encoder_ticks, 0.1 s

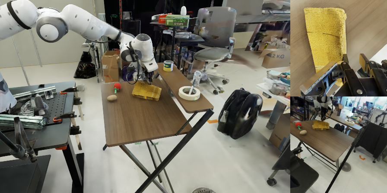R joints 3 68 7 -60 14 140 28, 811 157 90, 19 30 -93, 50 79 35, 30. Camera 554 -936 670, 17 83 -52, 98 -20 0
2086,2820,2129,1370,2208,3641,2366,30

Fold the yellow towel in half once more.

2085,2792,2129,1348,2208,3635,2369,30
